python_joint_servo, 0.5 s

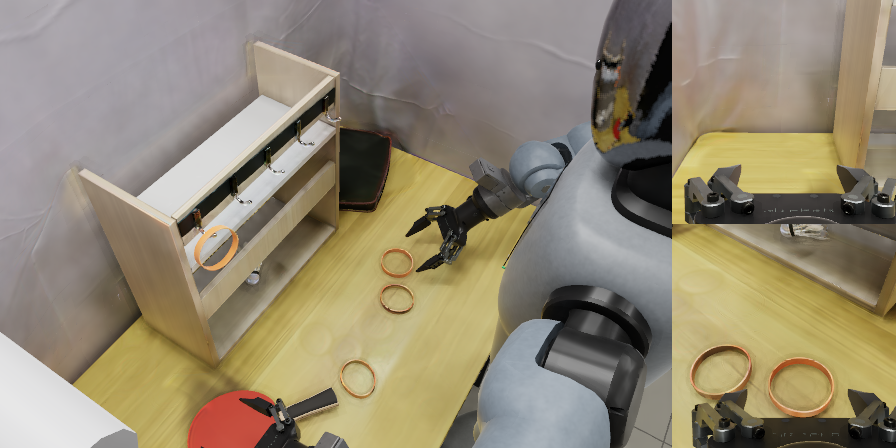R joints -97 26 25 129 40 -26 -2, 327 -172 41, 53 47 -70, 66 -75 0, 89. L joints 76 10 22 -135 -59 -41 -51, 373 338 152, 94 0 -35, 0 -100 0, 85. Camera 41 550 1006, 36 -55 -75, -84 -55 0
right.servo_j([-1.698, 0.455, 0.436, 2.254, 0.706, -0.451, -0.042])
right.gripper.move(0.089)
left.servo_j([1.320, 0.178, 0.382, -2.351, -1.031, -0.712, -0.896])
left.gripper.move(0.085)

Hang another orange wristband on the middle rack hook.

right.servo_j([-1.554, 0.511, 0.304, 2.185, 0.659, -0.474, -0.056])
right.gripper.move(0.088)
left.gripper.move(0.086)
